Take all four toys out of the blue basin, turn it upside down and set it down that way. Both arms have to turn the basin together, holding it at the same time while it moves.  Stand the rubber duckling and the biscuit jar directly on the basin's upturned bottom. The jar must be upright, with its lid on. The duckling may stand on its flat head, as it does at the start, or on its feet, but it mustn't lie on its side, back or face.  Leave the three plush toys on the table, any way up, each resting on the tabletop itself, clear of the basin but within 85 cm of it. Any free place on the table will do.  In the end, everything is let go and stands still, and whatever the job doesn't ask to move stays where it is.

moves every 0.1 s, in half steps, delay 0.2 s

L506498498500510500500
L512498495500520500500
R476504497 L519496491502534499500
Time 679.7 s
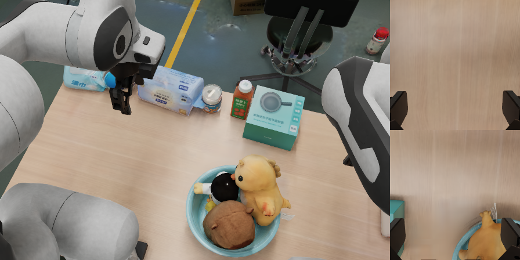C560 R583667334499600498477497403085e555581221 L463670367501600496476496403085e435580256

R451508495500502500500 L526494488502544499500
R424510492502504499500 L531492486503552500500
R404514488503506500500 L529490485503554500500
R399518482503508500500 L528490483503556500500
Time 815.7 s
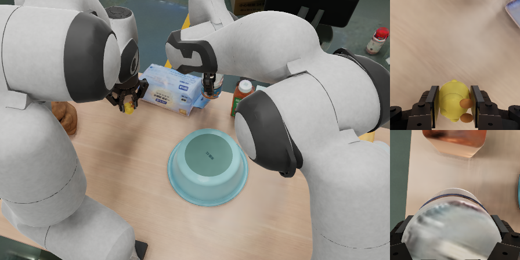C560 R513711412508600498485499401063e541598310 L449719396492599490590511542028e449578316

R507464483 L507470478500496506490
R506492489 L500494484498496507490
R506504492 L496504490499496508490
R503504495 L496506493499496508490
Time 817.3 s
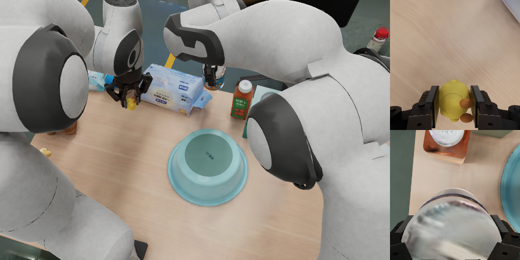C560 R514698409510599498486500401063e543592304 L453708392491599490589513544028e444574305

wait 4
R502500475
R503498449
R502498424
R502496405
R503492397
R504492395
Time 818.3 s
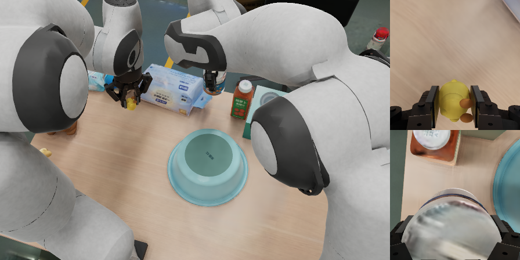C560 R514699404510599498486500401063e545589301 L452708392491599490589513544028e444574305

R505492397
R504492398
R504492401
R501492401
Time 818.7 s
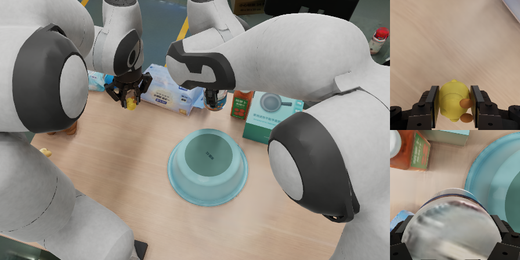C560 R515699389511599498486500401063e548582291 L452708392491599490589513544028e444574305

R501492404
R501492404
R499492405
R501492406
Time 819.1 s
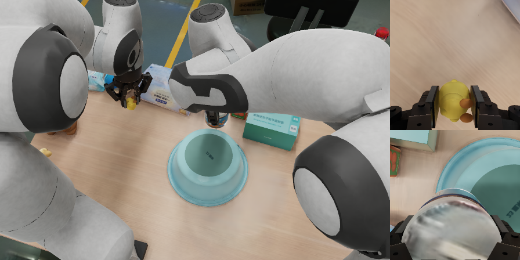C560 R515698375510599498486499401063e552578282 L452708392491599490589513544028e444574305

R501494406
R502496408
R501510416
R500520431
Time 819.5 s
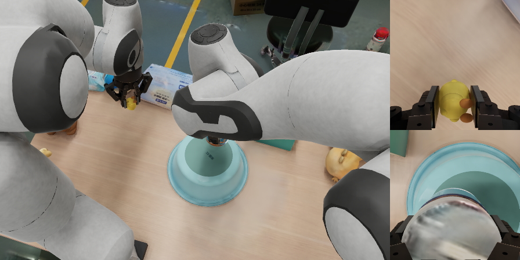C560 R515699361510599497486499401063e556575273 L452708392491599490589513544028e444574305

R500522452
R500528476
R498528494
R495528507
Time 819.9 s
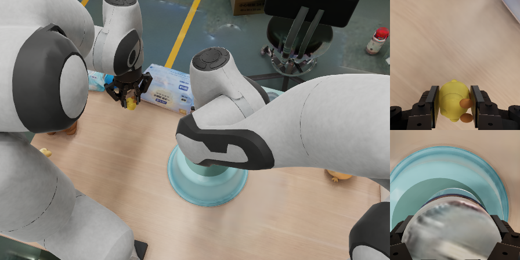C560 R516702350510599498486499401063e559573266 L452708392491599490589513544028e444574305

R494526511
R493526514
R493528517
R493528517
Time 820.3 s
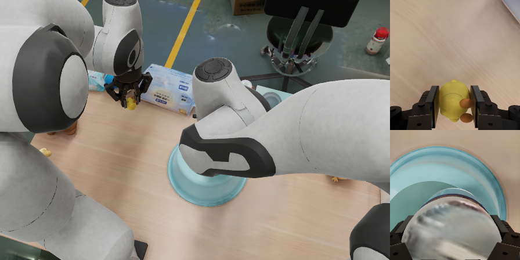C560 R516705348509600499486500401063e559573266 L452708392491599490589513544028e444574305

R493528517
R493530517
R493524517
R493518517
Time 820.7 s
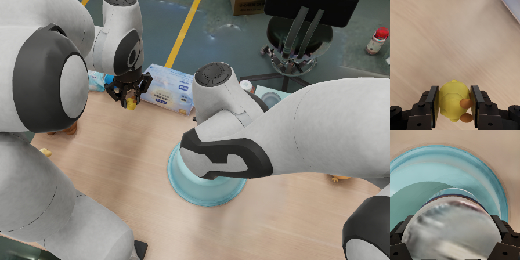C560 R516708348509600499486500401063e558574268 L452708392491599490589513544028e444574305

R493512517
R495508518
R493506517
R495502518
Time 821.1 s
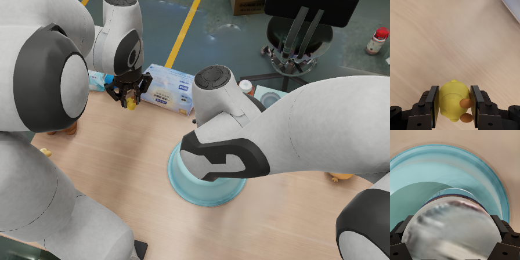C560 R516710348509600499486500401063e557574270 L452708392491599490589513543028e444574305

R495500515
R496500511
R500500506
hold
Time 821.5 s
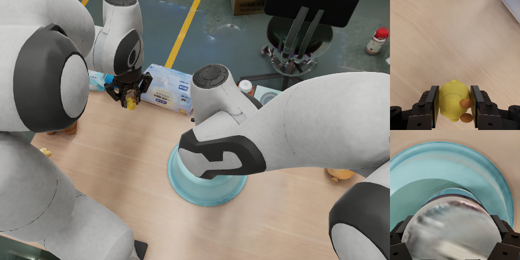C560 R515711349510600499486500401063e556574271 L452708392491599490589513543028e444574305

R502498496
R503496495
R503496495
R503496495
